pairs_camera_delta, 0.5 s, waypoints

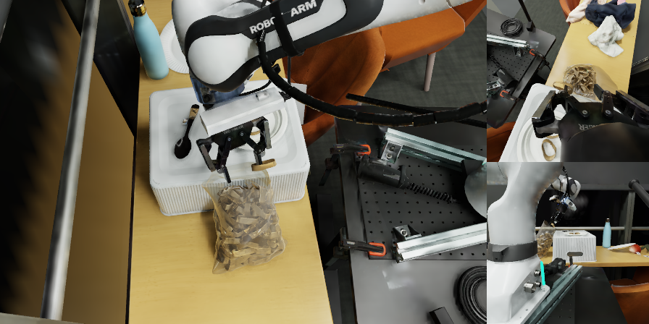R 1 20 728, 24 83 51, -91 37 -18, 68. Camera 879, -1 -46 -89

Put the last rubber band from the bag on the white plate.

position x=-11 y=+4 z=+7 rotation rx=+0.1 ry=-0.1 rz=-0.2 grip=+1
